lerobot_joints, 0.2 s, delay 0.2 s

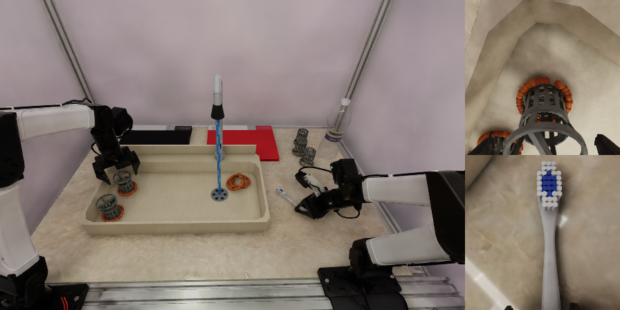R joints 1 70 21 -15 -30 -26, 228 -312 18, 37 51 -78, 59 -77 -22, 33. L joints -18 111 87 -66 0 -49, 343 285 77, 0 0 -100, 50 -87 0, 78. Camera -199 -35 638, 75 -7 -66, -7 -100 2
{"right_j1.pos": 0.6, "right_j2.pos": 69.7, "right_j3.pos": 20.6, "right_j4.pos": -15.0, "right_j5.pos": -30.1, "right_j6.pos": -25.9, "right_grip.pos": 36, "left_j1.pos": -18.3, "left_j2.pos": 110.7, "left_j3.pos": 86.6, "left_j4.pos": -65.8, "left_j5.pos": 0.0, "left_j6.pos": -48.5, "left_grip.pos": 85}

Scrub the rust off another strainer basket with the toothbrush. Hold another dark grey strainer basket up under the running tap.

{"right_j1.pos": 0.4, "right_j2.pos": 70.2, "right_j3.pos": 20.6, "right_j4.pos": -14.6, "right_j5.pos": -29.7, "right_j6.pos": -26.4, "right_grip.pos": 35, "left_j1.pos": -18.3, "left_j2.pos": 110.7, "left_j3.pos": 86.4, "left_j4.pos": -65.5, "left_j5.pos": 0.0, "left_j6.pos": -48.5, "left_grip.pos": 86}
